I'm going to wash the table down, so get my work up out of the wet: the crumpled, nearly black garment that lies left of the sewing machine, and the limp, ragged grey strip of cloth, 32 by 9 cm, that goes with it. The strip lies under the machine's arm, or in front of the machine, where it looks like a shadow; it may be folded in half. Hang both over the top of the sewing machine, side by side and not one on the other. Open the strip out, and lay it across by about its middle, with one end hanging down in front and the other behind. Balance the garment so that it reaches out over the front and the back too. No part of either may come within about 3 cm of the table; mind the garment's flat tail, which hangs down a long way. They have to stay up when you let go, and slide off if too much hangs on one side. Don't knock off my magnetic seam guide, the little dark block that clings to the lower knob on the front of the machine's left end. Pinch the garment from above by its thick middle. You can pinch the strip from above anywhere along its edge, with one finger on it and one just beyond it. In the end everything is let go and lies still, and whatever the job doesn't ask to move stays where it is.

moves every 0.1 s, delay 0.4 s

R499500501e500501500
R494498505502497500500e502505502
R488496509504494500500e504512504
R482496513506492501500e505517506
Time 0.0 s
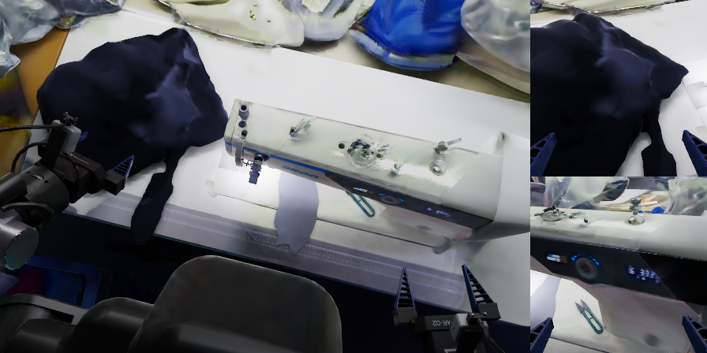C575 R580712269495523597600502505104e568656147 L432720326538559571589497455103e388691216

R475496516507490501500e507522509
R468496517508486501500e508526512
R462497517508483501500e510529515
R457501516507482500500e511531518
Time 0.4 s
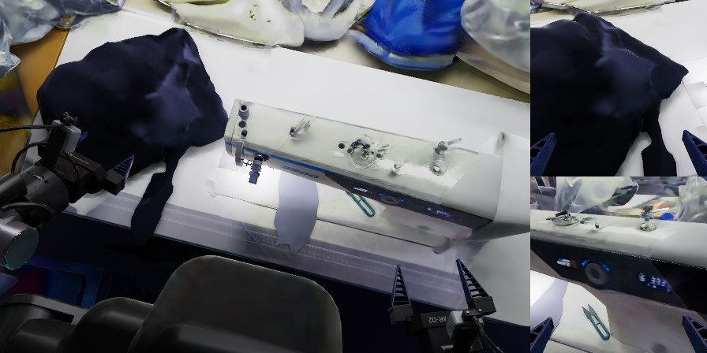C575 R576711271489519598599501511104e569659148 L432720326538559571589497455103e388691216

R451504514506479499500e511532522
R447508510505477499500e512533526
R447514507503476498500e513532530
R447521503500475496500e513531533
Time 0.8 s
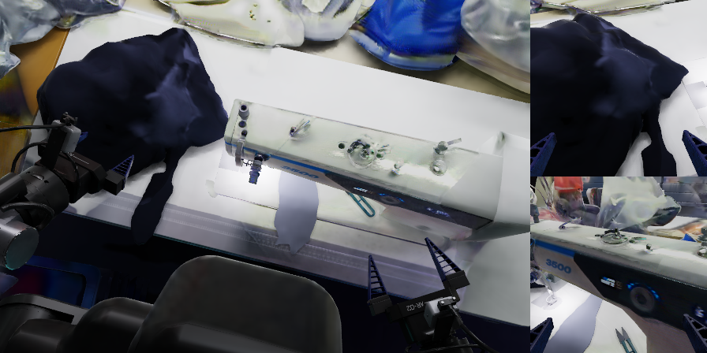C575 R562710278468509594595500532104e573669153 L432720326538559571589497455103e388691216

R450526500498474494500e512529536
R455532496496474492500e511526539
R463537495494476489500e511523540
R472540494493478487500e510519540
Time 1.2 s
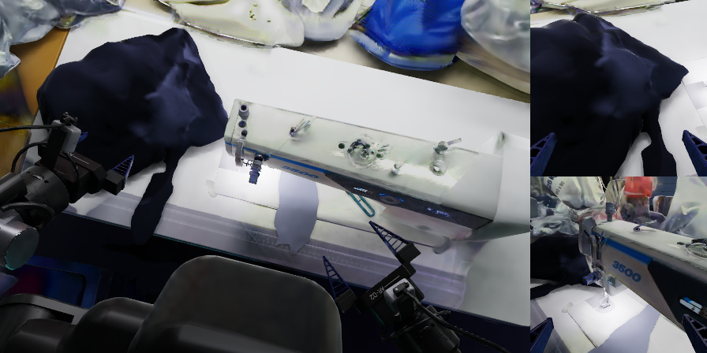C575 R539715281438506578578495562104e578682164 L432720326538559571589497455103e388691216

R480541494492480486500e508516540
R489542496491483485500e507513540
R498539498492485484500e506510538
R505536500493488483500e505507535
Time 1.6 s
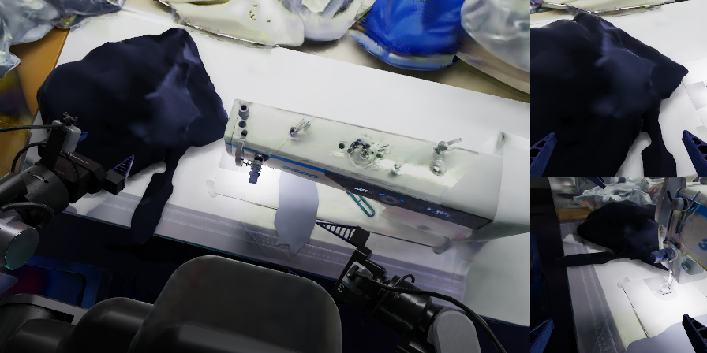C575 R522730279416522550549492587104e582692180 L432720326538559571589497455103e388691216

R509531503493491484500e504504531
R511525503494493486500e503503528
R511519504496494488500e502502523
R509514503497496492500e501501517
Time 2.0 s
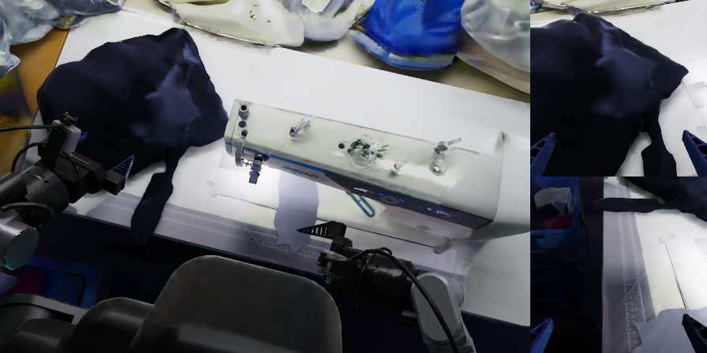C575 R519748277415547525525495597104e585697195 L432720326538559571589497455103e388691216

R505508503498498495500e501500510
R502503501e500500504
hold
hold
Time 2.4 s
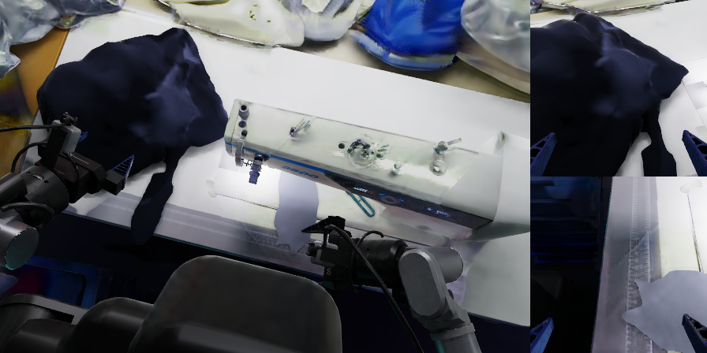C575 R524758278424564512515499599104e587698205 L432720326538559571589497455103e388691216

hold
hold
R498504502500499500476
R496508503500499500476
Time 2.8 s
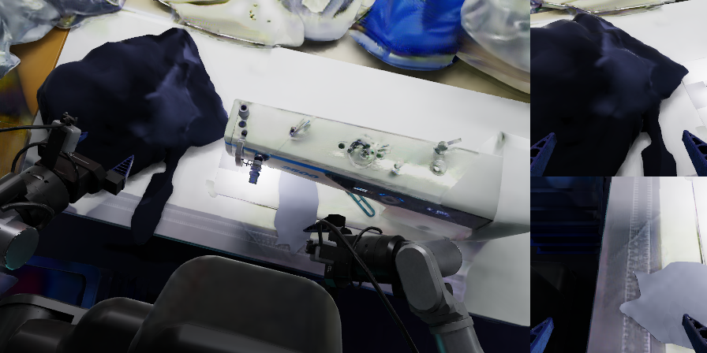C575 R525759278427567511514500599104e587698207 L432720326538559571589497455103e388691216

R495510503500498500463
R495510503500498500475e503498511
R496510504500499500464e505496511
R497510502499498500475
R497511501499499500487
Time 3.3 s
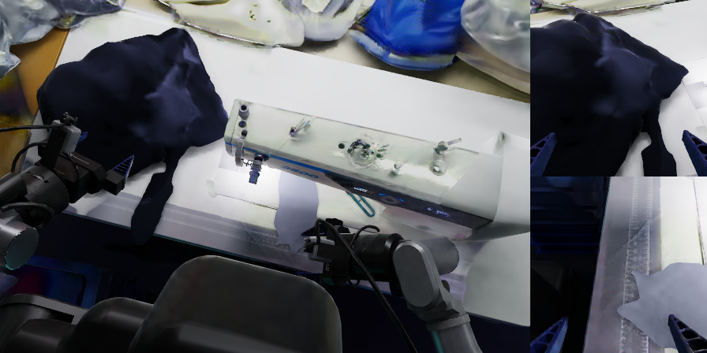C575 R524761279426567510513500599075e586699209 L432720326538559571589497455103e388691216

R497512501
R499509500
R500505500
R500502500500500500467
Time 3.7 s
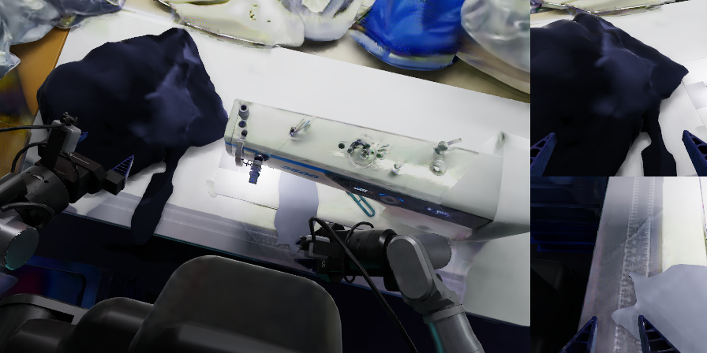C575 R522765280426567508511500599034e586699212 L432720326538559571589497455103e388691216

R499501500500500500467
R500501500500500500482
R500501500500500500487
R500501500500500500487
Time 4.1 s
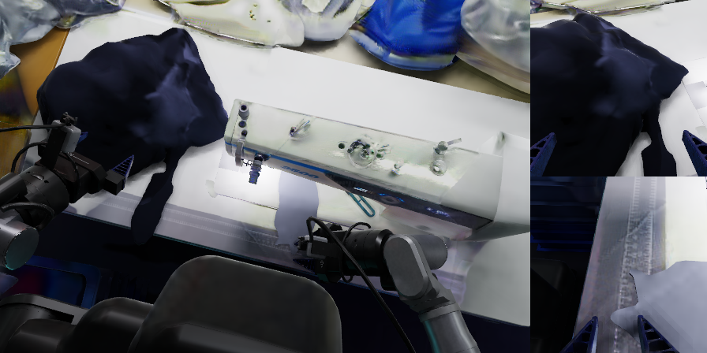C575 R522768280426567508511500599026e585699213 L432720326538559571589497455103e388691216

R499501500500500500487
R500478502
R501456504
R501467506e515487504
R500490503e508493503
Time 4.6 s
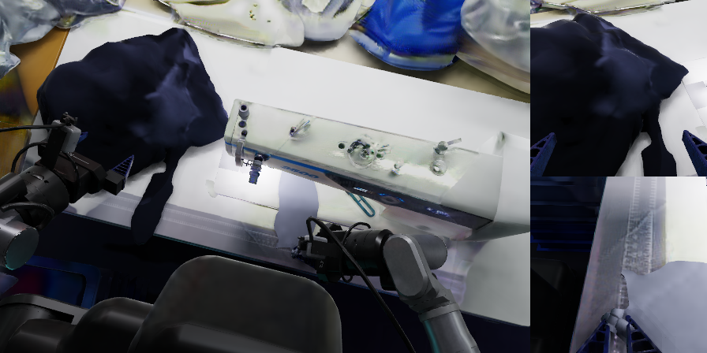C575 R522768281426567508511500599014e586699213 L432720326538559571589497455103e388691216

hold
hold
hold
hold
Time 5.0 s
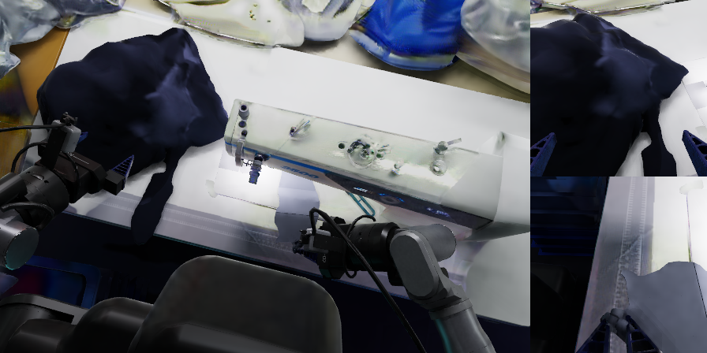C575 R522757282426567508511500599014e589696214 L432720326538559571589497455103e388691216

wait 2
R502496500501500501490e501499497
R507484500504499504490e505496492
R515469500508498506490e509492485
R522456499512497508490e512488479
R525444496516495508490e514484475
R528436492519493507490e515480472
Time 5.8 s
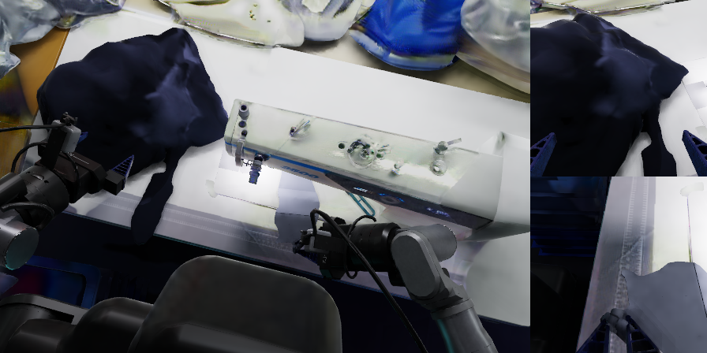C575 R522755282425565508510499599014e591695213 L432720326538559571589497455103e388691216

R526430487522491507490e515477472
R523429482523490505490e514474472
R517433477523488502490e512473475
R510440475522487501490e510475479
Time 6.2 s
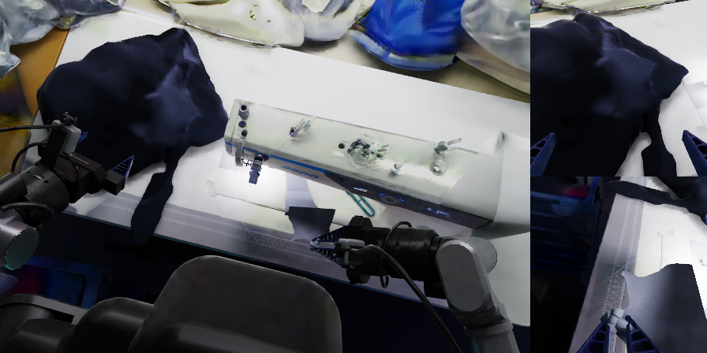C575 R530735281417553515504480598014e595689205 L432720326538559571589497455103e388691216

R505450476518488500490e508478483
R502464480513491499490e505482487
R501480487508494499490e503489492
R501493494503498500490e501496496
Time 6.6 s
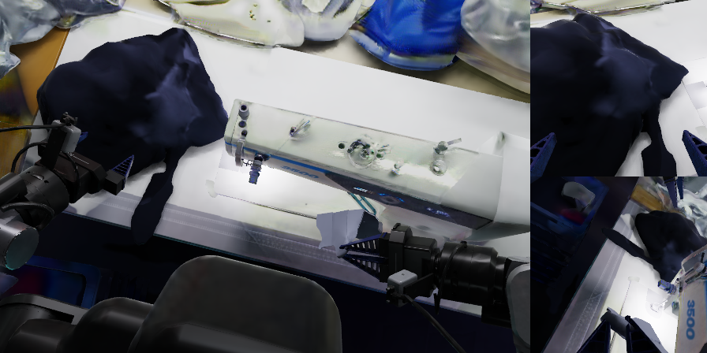C575 R538705273410541516491448585014e601679194 L432720326538559571589497455103e388691216

R500499498
hold
hold
hold
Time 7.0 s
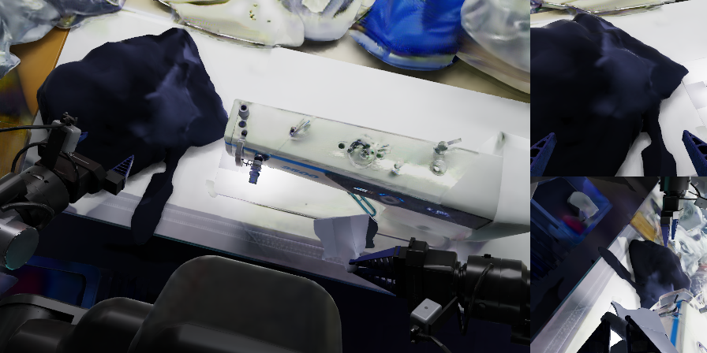C575 R539692266409539513482435573014e603673190 L432720326538559571589497455103e388691216

hold
hold
hold
hold
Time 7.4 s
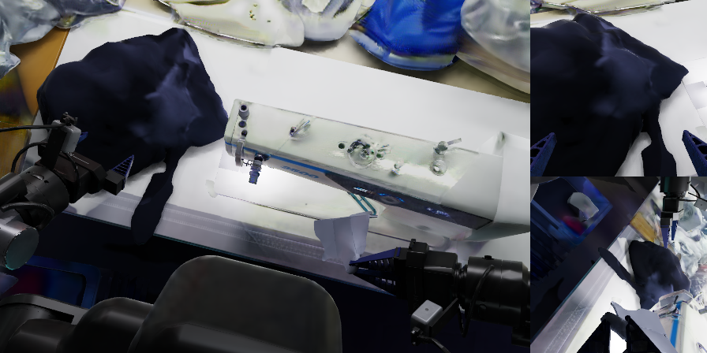C575 R539692266409539512482434573014e603672190 L432720326538559571589497455103e388691216

hold
hold
hold
hold
